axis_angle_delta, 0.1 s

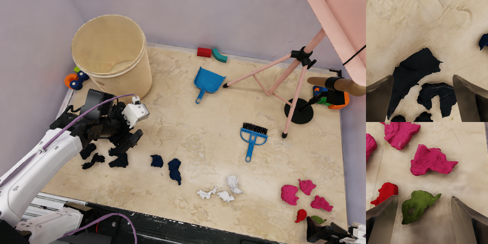R 134 -457 32, 86 -3 -50, -4 -100 -1, 70. L 298 239 82, 32 -34 -88, -71 -70 1, 79. Camera 147 10 755, 32 6 -94, 19 -98 0

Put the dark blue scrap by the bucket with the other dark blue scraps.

right position: 0.0 0.0 0.0; gripper: 7.0
left position: 2.2 -0.6 1.1; rotation: -0.44 -0.53 0.72 17.9; gripper: 8.0
